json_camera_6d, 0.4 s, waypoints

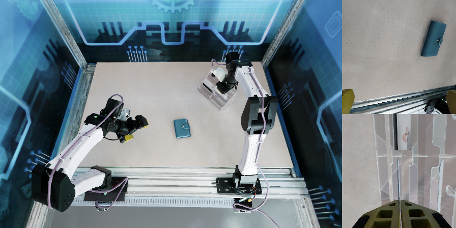R 273 -127 1030, -6 28 96, 78 -58 22, 1. L -150 80 894, 54 23 81, 76 -56 -34, 93. Camera 953, -1 -50 -87
{"right": {"position": [0.273, -0.127, 1.030], "rotation": [-0.620, -0.763, 0.183, 0.782, -0.583, 0.219], "gripper": 0.001}, "left": {"position": [-0.150, 0.080, 0.894], "rotation": [-0.375, -0.795, 0.477, 0.755, -0.560, -0.340], "gripper": 0.093}}

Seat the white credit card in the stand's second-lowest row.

{"right": {"position": [0.278, -0.119, 1.036], "rotation": [-0.621, -0.765, 0.172, 0.782, -0.587, 0.211], "gripper": 0.000}, "left": {"position": [-0.150, 0.080, 0.894], "rotation": [-0.375, -0.795, 0.477, 0.755, -0.560, -0.341], "gripper": 0.093}}
